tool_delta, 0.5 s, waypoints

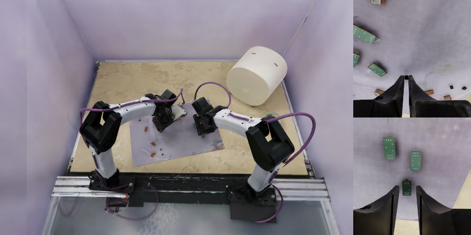R 104 889 409, -11 94 33, 96 2 26, 25. L -102 886 425, 16 98 9, 49 0 -87, 5. Camera 915, -3 87 48, 100 3 0

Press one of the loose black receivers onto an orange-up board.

R494530442501503500501 L563491476498502512497
